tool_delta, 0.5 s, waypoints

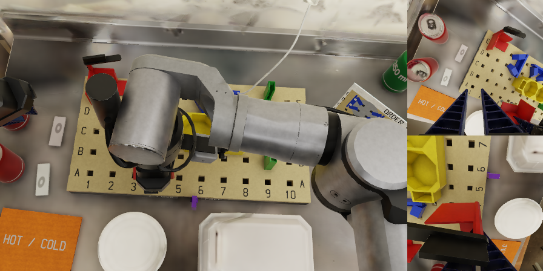R -68 709 182, 1 100 -1, 5 -1 -100, 8. L -279 618 257, 9 94 33, 88 -23 42, 24. Camera 857, 3 94 34, 100 -3 0

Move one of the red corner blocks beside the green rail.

R629453482501500433492 L500500500500500500499
